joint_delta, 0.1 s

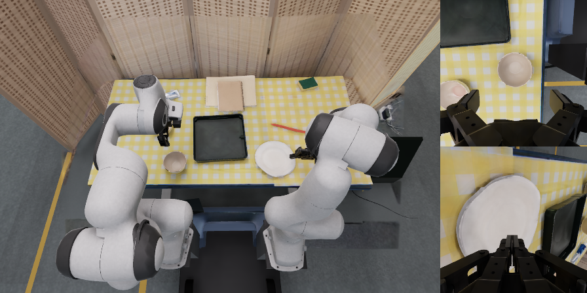R joints -12 10 -20 -149 55 121 61, 353 -317 86, 12 71 -70, 0 70 71, 1. L joints 0 -42 0 -153 -1 112 45, 332 248 321, 1 -1 -100, -100 0 -1, 85. Camera -198 3 1233, 46 3 -89, 2 -100 -2

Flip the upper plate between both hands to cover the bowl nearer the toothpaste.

R486547499524533474513499
